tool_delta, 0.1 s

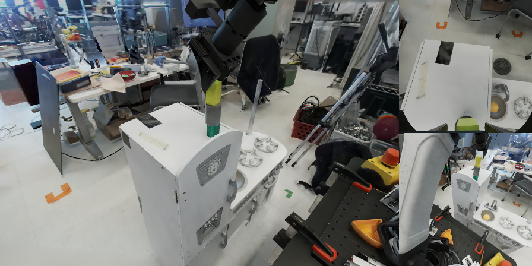R 35 187 486, -50 77 39, 62 0 79, 54. Camera 997, 0 57 82, 100 -1 0

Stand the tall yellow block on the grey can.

R512500471501505501498
